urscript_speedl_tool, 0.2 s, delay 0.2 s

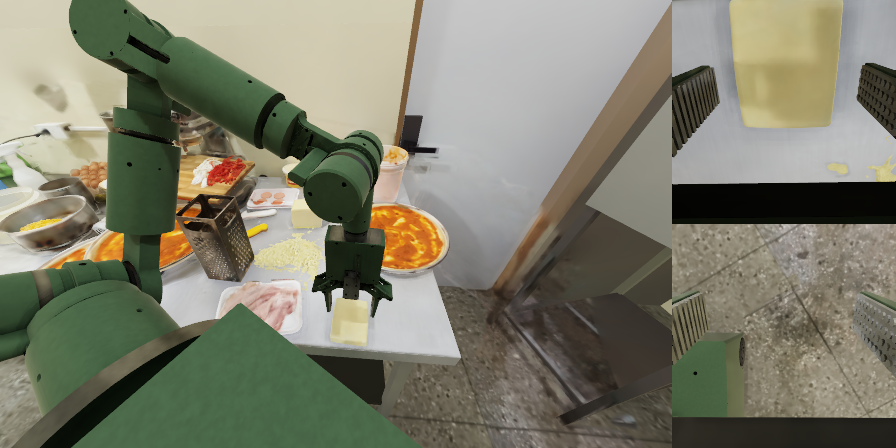R 540 589 -46, 18 95 24, 83 -1 -56, 85. L 28 449 273, 0 100 0, -99 0 13, 84. Base. Head 35 38. Camera 504, 0 62 79, 100 1 0

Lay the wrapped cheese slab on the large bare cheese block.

speedl(in_tool([0.000, 0.000, 0.000, 0.00, 0.00, 0.00]), a=5) # right
rq_move(0) # right
speedl(in_tool([-0.001, -0.002, 0.018, 0.00, -0.01, 0.01]), a=5) # left
rq_move(1) # left
set_base([0.000, 0.000, 0.00])
set_head([0.00, 0.00])
